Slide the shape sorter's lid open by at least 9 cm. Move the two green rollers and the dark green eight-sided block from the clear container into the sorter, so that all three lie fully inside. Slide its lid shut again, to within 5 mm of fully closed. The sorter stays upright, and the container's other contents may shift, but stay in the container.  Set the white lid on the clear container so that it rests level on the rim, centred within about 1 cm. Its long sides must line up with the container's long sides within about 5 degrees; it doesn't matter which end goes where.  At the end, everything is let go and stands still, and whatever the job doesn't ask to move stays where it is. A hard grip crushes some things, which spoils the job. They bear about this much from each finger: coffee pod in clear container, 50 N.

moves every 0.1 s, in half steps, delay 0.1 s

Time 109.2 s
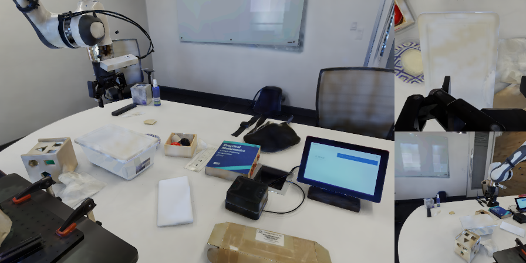C527 R417580473501600501443501418088e393450375

R495490488
R498492492
R499496495
R499500495
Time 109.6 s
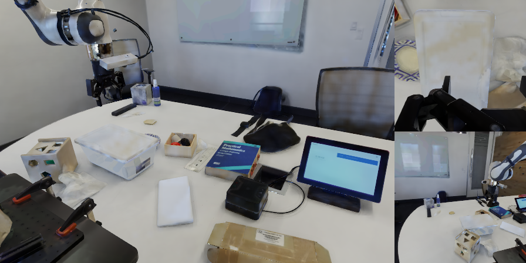C527 R417578472500600500444500417088e393449374

R499504497
R499504497
hold
hold
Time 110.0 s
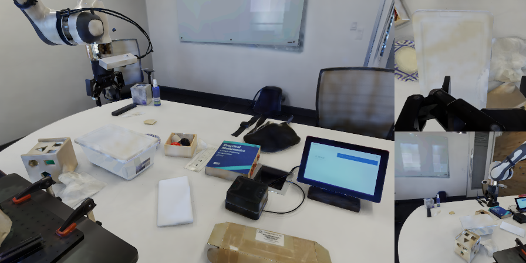C527 R416578471500600499445500417088e392449374

hold
hold
hold
hold
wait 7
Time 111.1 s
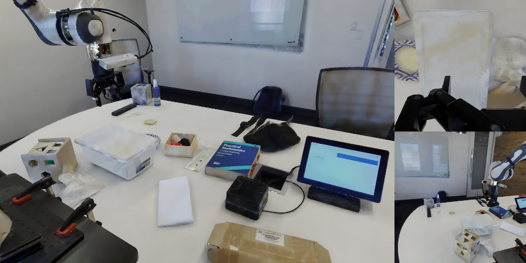C527 R417578472500600500445500417088e392449374

hold
hold
hold
hold
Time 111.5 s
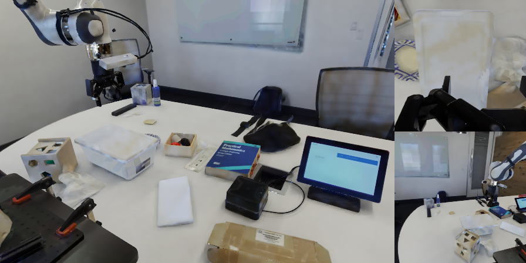C527 R417578472500600500445500417088e392449374

done
